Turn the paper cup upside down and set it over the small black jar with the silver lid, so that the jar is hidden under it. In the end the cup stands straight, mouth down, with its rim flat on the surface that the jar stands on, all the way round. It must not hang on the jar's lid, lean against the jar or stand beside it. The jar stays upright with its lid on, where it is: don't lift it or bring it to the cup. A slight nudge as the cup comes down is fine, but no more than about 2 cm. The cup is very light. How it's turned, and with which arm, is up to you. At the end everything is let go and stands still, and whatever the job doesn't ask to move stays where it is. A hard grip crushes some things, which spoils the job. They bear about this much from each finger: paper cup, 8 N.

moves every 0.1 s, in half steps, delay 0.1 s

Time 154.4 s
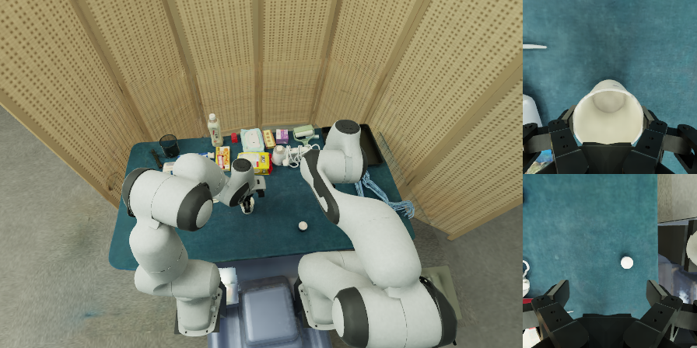C558 R558730379499600500500500400085e560646261 L480792389501600500513500401064e443644323

hold
hold
hold
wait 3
L500482500
L500464500
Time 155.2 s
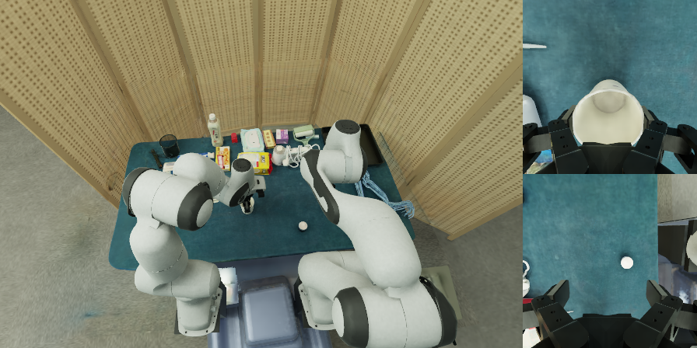C558 R558730379499600500500500400085e560646261 L480793389501600500513500401064e443643322

L500432498
L500416496
L499426494
L499444494
L500476496
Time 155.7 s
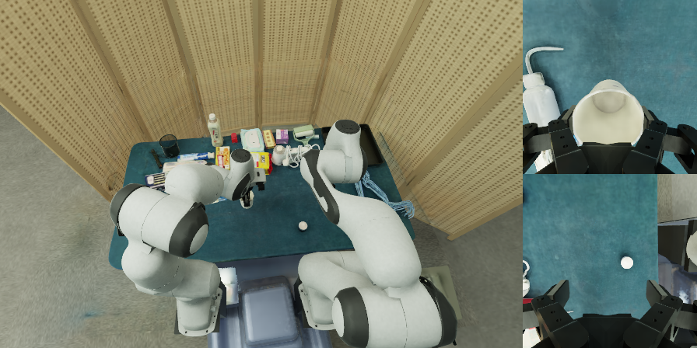C558 R558730379499600500500500400085e560646261 L480777389500600501513501401064e443639308

L500492498
hold
hold
hold
hold
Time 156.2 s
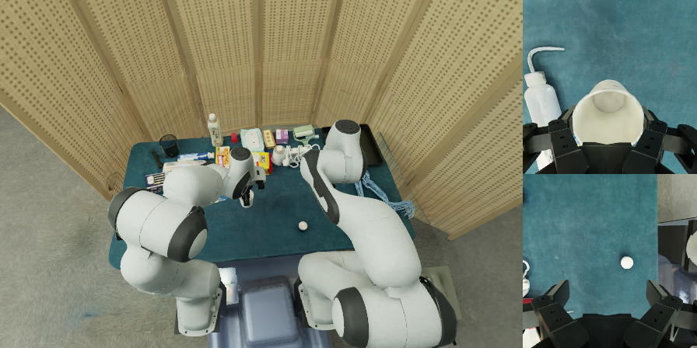C558 R558730379499600500500500400085e560646262 L480775389501600500513500401064e442639305

R492506503499500508500 L504492498501500492500
R483512506499498516500 L510486501501500484500
R466526517499496530500 L518476502505500470500
R456534524498498538500 L524470500506500462500
R447540527498498540500 L530468501506500458500
R449540527496496538500 L530468501504500460500
